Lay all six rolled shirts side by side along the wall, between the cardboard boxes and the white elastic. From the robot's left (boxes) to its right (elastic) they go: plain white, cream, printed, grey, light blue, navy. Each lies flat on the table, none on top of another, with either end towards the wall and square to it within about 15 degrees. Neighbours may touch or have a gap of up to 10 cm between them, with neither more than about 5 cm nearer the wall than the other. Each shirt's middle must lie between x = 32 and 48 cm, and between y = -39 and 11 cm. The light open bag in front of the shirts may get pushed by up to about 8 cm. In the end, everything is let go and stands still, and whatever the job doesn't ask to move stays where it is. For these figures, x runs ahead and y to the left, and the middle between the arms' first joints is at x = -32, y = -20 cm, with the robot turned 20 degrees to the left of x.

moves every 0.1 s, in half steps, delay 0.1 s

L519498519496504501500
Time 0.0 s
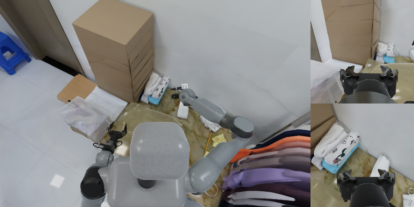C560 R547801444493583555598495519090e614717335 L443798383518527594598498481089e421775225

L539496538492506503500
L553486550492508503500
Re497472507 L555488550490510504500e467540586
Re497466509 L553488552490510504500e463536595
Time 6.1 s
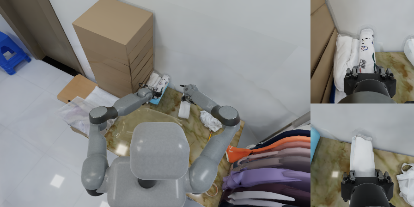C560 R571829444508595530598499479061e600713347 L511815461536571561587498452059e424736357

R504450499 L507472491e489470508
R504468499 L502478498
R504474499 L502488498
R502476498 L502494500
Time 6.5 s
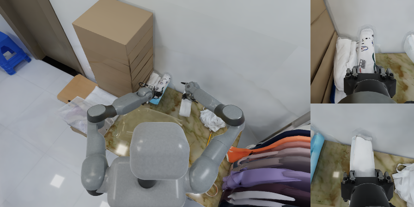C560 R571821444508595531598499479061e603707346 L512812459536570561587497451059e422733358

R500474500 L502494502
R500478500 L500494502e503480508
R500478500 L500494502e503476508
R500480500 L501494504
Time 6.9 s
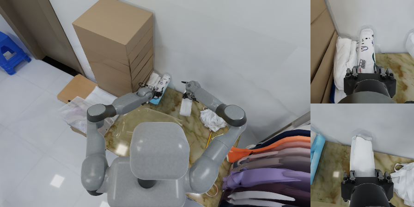C560 R572817443508595531598499479061e604706345 L512811459536570561587497452059e422731359

R498478502 L506498499
R498484502 L504500499
R498490502
R500494500
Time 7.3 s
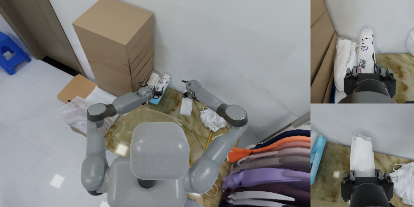C560 R572815443508595531598499479061e605705344 L512811459536570561587497451059e423730359

R500494502
R500496502
hold
hold
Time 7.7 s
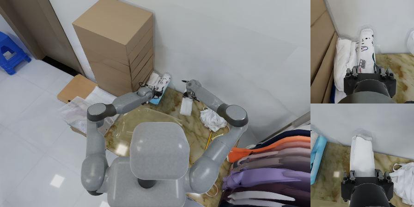C560 R572814443507595531598499479061e605704343 L512811459536570561587497451059e423730359

hold
R519498481500510500490 L522500486
R538496459500518500490 L544500475
R548496444500520500490 L565502461
R549498441500520500490 L568504459
R542500434498522500490 L563510463
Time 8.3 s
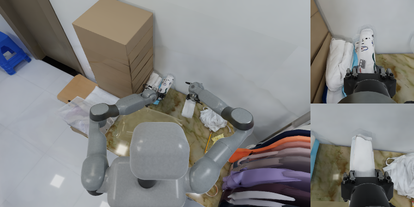C560 R579813435511595530595499468061e611704338 L520811455536570562587498452059e427731360

R535502429498524500490 L561514464
R518504426500516500490e542522449 L544534471
R508508426500508500490e542528447 L531552479
R492514424500506502490 L511568490
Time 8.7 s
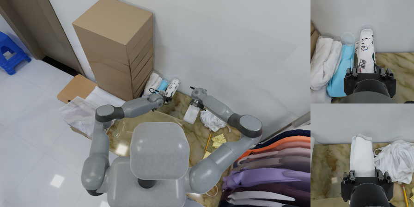C560 R585813422516595529589499455061e618705330 L531815449537570562587497451059e433735359

R487514423498506502490 L499574496
R481512422498506500490 L494566501
R482514424498506500490 L494558501
R477516423498504500490 L496548501
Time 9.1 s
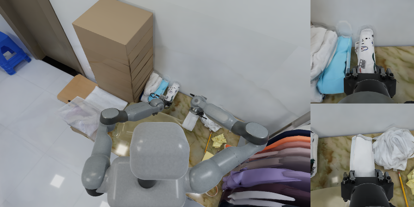C560 R582815408517595528587499450061e624707322 L532828448537570561587497451059e438741357

R482514424500504500490e519520467 L496544501e514534486
R482514424500504500490e517520467 L496528501500500502514e506528487
R479516422498506500490 L497512496498498500511
R480514424498506500490 L500500500500500500509
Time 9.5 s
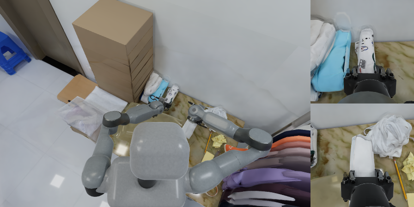C560 R579817394518595527584499447061e627710316 L532834448536570562587498451063e440745356

R480514424498506500490
R482518424498506500490 L494478487
R480522424498506500490 L486452476
R484536442 L489430471
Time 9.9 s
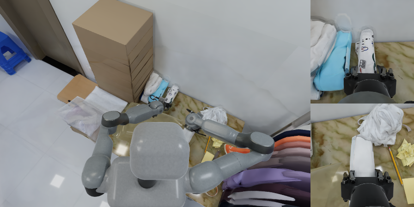C560 R575819380519595526581500442061e629711312 L531832447536570562587498451068e438745356

R489550457 L495426470
R496544474 L500446478
R495540483 L499446482e472488501
R497538494 L493438481
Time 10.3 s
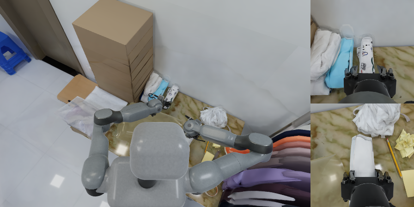C560 R573827373519595525581499441061e628713312 L529819443536570562587498451068e429740357

R501540496 L495428483
R501542496 L483432497500500502500
R502544498 L467438509501500504500
R499532496 L472458513
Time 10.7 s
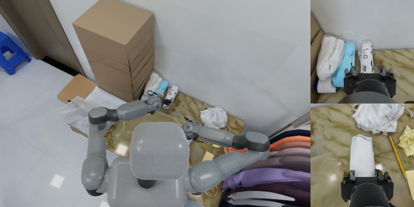C560 R573834373519595526581500441061e627715315 L526807441535571561587499451068e423736357

R499514496 L467482524503500506500e487460508
R500504498 L460498531504502512500e494458511
L445500547506500513500
L441504548504498512500
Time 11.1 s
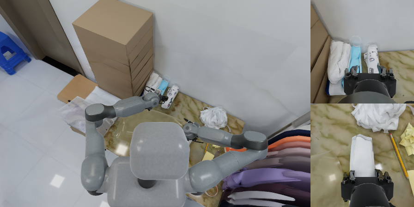C560 R573836373519595525581499441061e627716316 L519802446532571563587504451068e421729359

L443508546504498512505
L443504548504498513505e501468508
L443504548504498513505e503464508
L447502547506498511500
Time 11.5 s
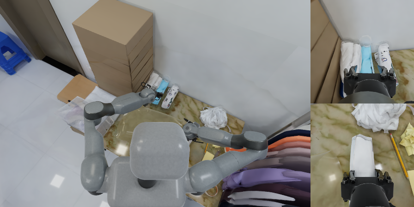C560 R573836373519595525581499441061e627716316 L508803455526571565587512451072e420725360

L466504528503498508500
L471504523501498506500
L472502525501500506500e507478505
L468502526503500506500e505474505
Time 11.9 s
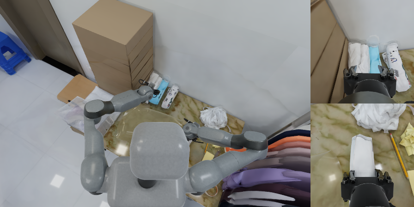C560 R573836373519595525581499441061e627716316 L502803462522571567586517452074e421721360

L473502521503500506500
L480504513501500506500
L484504513
L485502510
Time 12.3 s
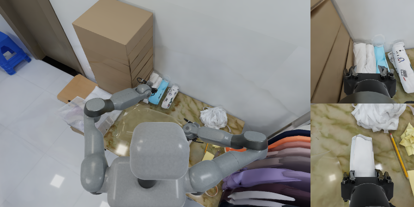C560 R573836373519595525581499441061e627716316 L498803466520571568586521453074e421718361

L485504510501500504500
L485502510e509482505
L485502510501498504500e509480505
L487500508
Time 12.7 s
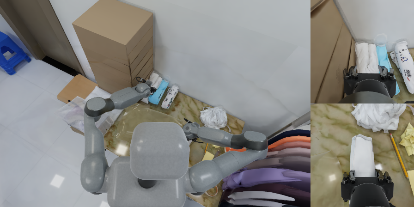C560 R573836373519595525581499441061e627716316 L495803468519571568585522453074e422717361

L492504503
L496504501
hold
hold
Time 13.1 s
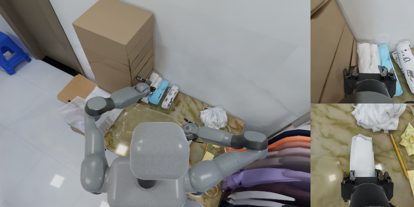C560 R573836373519595525581499441061e627716316 L494803468518571569585523453074e423716362

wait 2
R500500500500500500514 L499522508500502500500
R500500500500500500512 L501542518500504500500
R500500500500500500510 L499554520
L498548523
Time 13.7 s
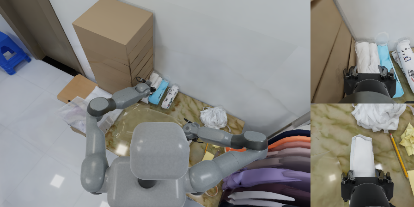C560 R573836373519595525581499441071e627716316 L495808471520571568584523452074e426718362

R495472497 L500542522
R492442491 L498542523
R487424492 L499538518
R487422492 L499534516
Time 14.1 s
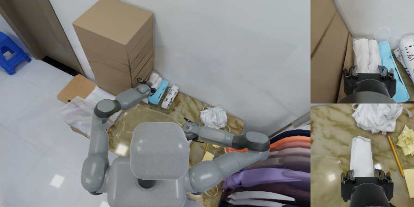C560 R573830371520595525581498441072e628714314 L496816475520571568584523452074e433724362

R489440496 L498524512
R489446518504498501500 L495512507500500502460
R487442534506498501500 L496502503500500502460
R486444541509496503500 L500500500500502500460
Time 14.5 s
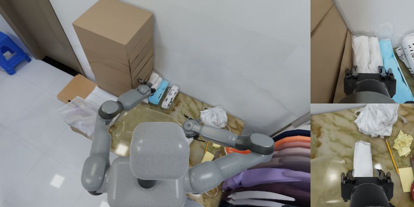C560 R571818372520595526581499442072e629711311 L496820476519571568584524452065e436727362

R485454547509496503500 L500502498500502500460e493510497
R488460553508496501500 L500502498500500500460e493510497
R490460562508496501500
R488462561509494503500
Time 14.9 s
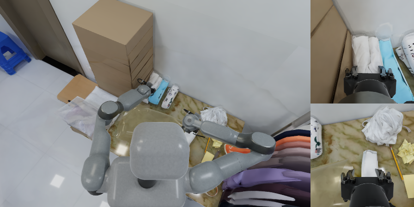C560 R569809382518593532583503444072e628709313 L496820477519570568584524452065e436727362

R488462563509494503500 L500476490
R490462560509496503500 L501450480
R488460563509496503500 L507432479
R488462561508496501500 L511430482
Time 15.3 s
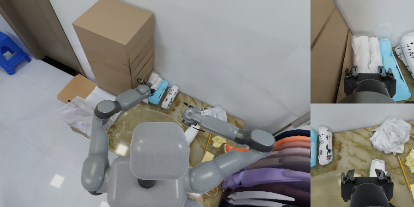C560 R567802394515592537585507448072e627708316 L495816473518571568584524452065e432725362

R488462563508496501505 L512458488
R487464559509494503505 L508480499
R492474538506496501500 L503492504
R495478531504498501500 L499492504
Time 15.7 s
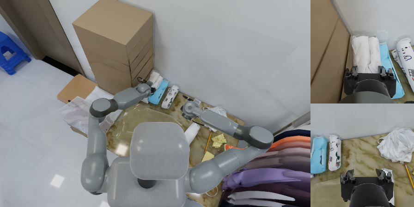C560 R565796405513590542586511451076e625706319 L496810471519571568584524451065e427720362

R493480532504498501500 L501492504
R493478534 L499492506
R492482526504498501500 L501494504
R493484521 L498496502
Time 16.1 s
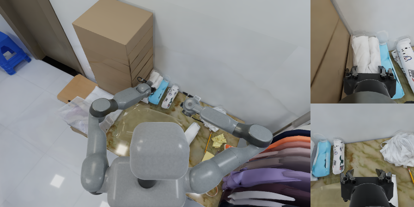C560 R564792410512589545587513452076e624705321 L496809471519571568584523451065e427720362

R497488517
R497488517502498500500 Le505488503
R496490515 Le507486503
R496490515
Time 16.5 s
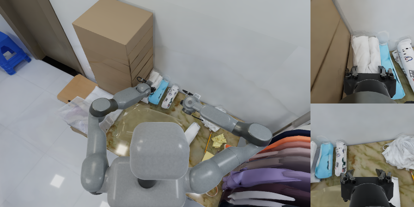C560 R563790414511588546587513453076e624705322 L496809472519571568584524452065e427720362

R494490515502498502500
R495492509
R499496504
hold
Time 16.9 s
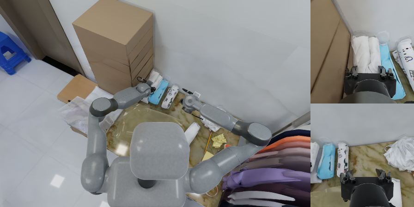C560 R562789416510588547588514454076e623704322 L496809472519571568584524452065e428719362

hold
hold
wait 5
L491488481
L479476461
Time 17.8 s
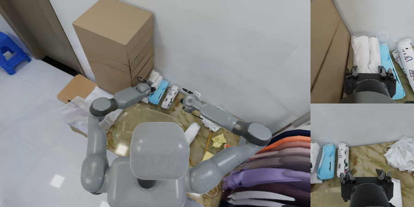C560 R563789416510588547588514454076e623704323 L496809471519571568584524452065e426718362

R482508515 L474470450
R463516532 L477468445
R448524539 L480472440
R446526539 L478472441
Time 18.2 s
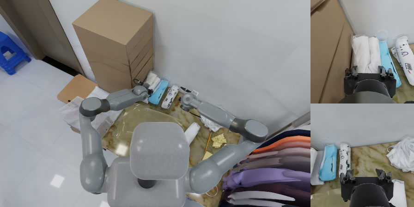C560 R559790420510587547588515454076e620705328 L490803462519571568584524452065e415714360

R444528542 L476476441
R444528542 L478478441
R444528542e449528551 L476482439e452470477
R446526541e449534549 L476484439500504498490e454470477
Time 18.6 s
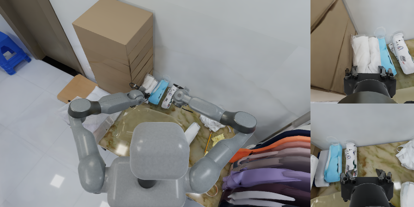C560 R549795429510587548588515454076e611706338 L484799450519571568584524452065e404710355

R446528541 L474488439
R446528539 L470492440
R444528542 L474492437
R444526542 L474490437
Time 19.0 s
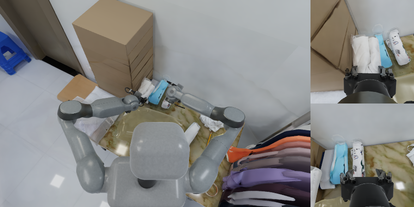C560 R539799437510588547588515454076e601711347 L479797438520571568584523451065e395706350

R444526542 L474490437500502502490
R444526542e438536532 L474490437
R444528542e438542530 L474490437500504500490
R444532540 L472492440
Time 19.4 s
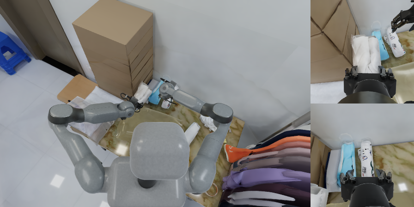C560 R529803447510587548588515454076e590715354 L473795426520571567583524450065e386704344

R446534539502500500500 L472492440
R448530539504498501500 L474492439
R467522522 L484494462
R477520518502498502500 L490494473
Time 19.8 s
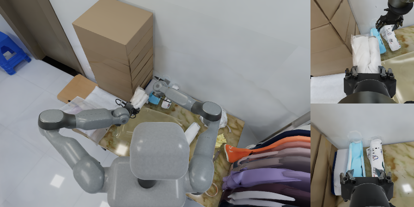C560 R519808454509587549588516455076e579720358 L468793415521571567583523449065e378703336

R477520522505498503500e480530501 L488494478
R475524520505496503500e480530501 L486496478e487486484
R478522512 L489498484e492484489
R484516511502498502500 L495496493
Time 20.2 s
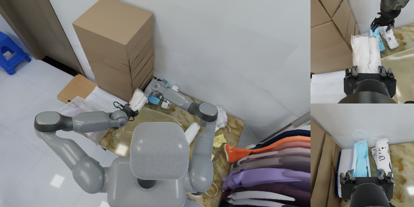C560 R515812459506585552588520457076e575724359 L466793410521571567583523449065e376702334

R485512510504498501500 L497500496
R489512508
R491512506502498500500
R491512508
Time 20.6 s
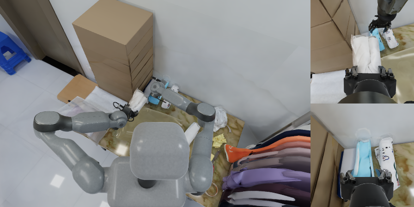C560 R512813461505584554588522459076e573726359 L466792410522571567583523449065e376701333

R491514506502498500500
R491512506 Le502488502
R496508501 Le502486502
R498504500
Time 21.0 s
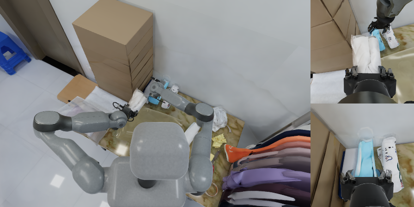C560 R511815463504584555589522460076e572727359 L465792410521571567583524449065e376700333

hold
hold
R500504498
R500504498
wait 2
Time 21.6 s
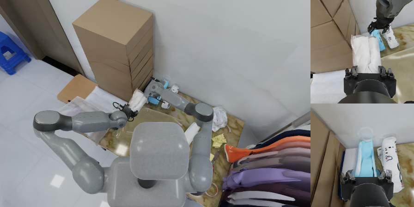C560 R511815463504584555589522460076e571727359 L465792410521571567583524449065e376700333

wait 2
R501524504
R502550510500502502500
R504562510
R504560510
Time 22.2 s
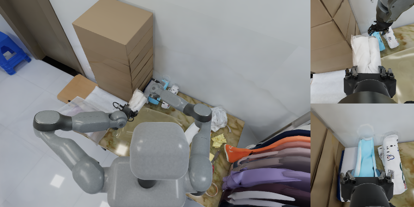C560 R511821464504583555588523459076e569729359 L465792410521571567583523449065e376699333

R502552514
R502552514
R502548514
R502546510
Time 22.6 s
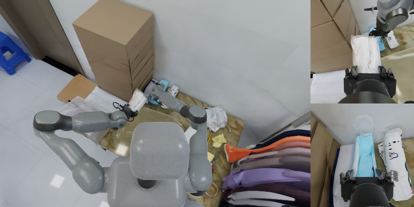C560 R511831467504583555588523459076e564734359 L465792410521571567583523449065e376699333

R501526506500500498460
R500510500500500498460
R498500500500500500460
R500500500500500500460
